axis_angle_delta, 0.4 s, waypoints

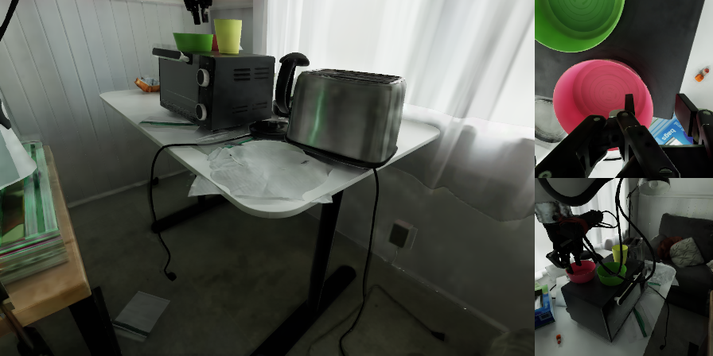R 595 289 294, 3 -13 -99, -17 98 -13, 42. Camera 114 -646 258, 57 66 -48, 77 -64 3

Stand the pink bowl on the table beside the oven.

position: 1.1 0.8 0.4; rotation: -0.90 0.00 -0.45 1.5; gripper: 4.3
